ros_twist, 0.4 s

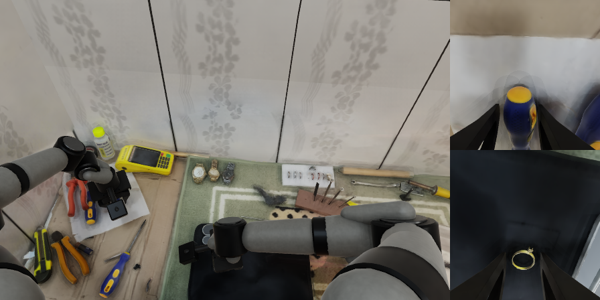R 298 -34 4, 0 1 -100, 98 18 0, 32. L 457 281 15, -1 0 -100, -49 87 0, 37. Camera -8 -35 792, 66 1 -75, 3 -100 1

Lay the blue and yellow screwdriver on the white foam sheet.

right_twist: {linear: {x: 0.000, y: 0.005, z: 0.059}, angular: {x: 0.00, y: -0.01, z: 0.01}}
right_gripper: {position: 0.033}
left_twist: {linear: {x: -0.002, y: 0.000, z: 0.056}, angular: {x: 0.02, y: 0.01, z: 0.00}}
left_gripper: {position: 0.043}
